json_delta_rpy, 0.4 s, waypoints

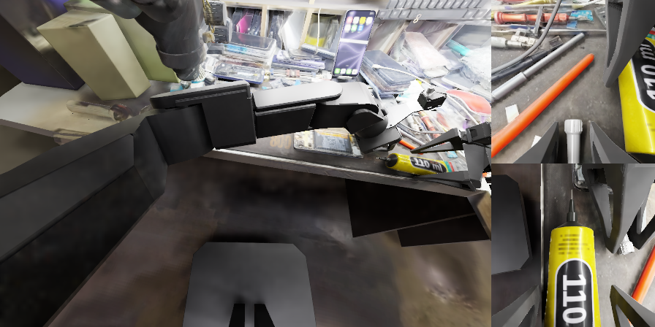R 402 -348 22, 28 52 -80, 96 -19 21, 59. L 463 -305 13, -2 -79 -62, -100 3 -1, 26. Base. Camera 219 25 324, 51 0 -86, 2 -100 0

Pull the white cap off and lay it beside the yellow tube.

{"right": {"position": {"x": -0.4, "y": 0.1, "z": 0.1}, "grip": 0.17}, "left": {"position": {"x": 0.2, "y": 0.4, "z": 0.0}, "rotation": {"roll": -0.2, "pitch": 0.0, "yaw": -0.2}, "grip": 0.00}}
